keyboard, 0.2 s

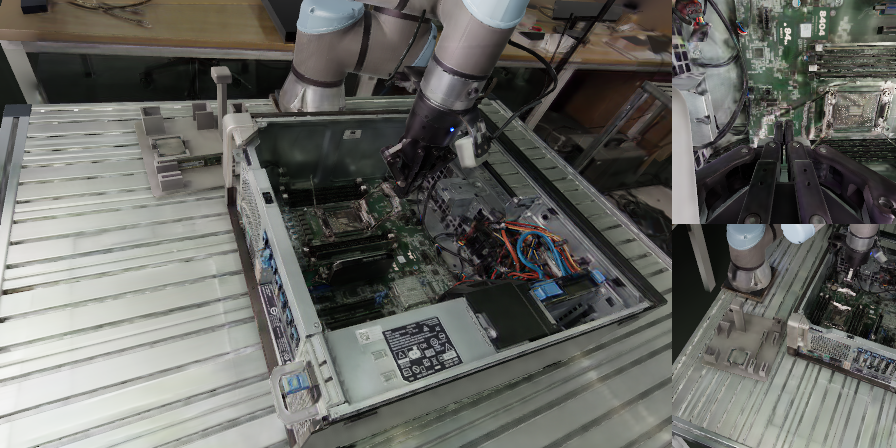R 198 396 460, 0 100 0, -94 0 -33, 0. Camera 486, 15 73 67, 98 -20 0

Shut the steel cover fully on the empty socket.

> a12 r7 s4 x1
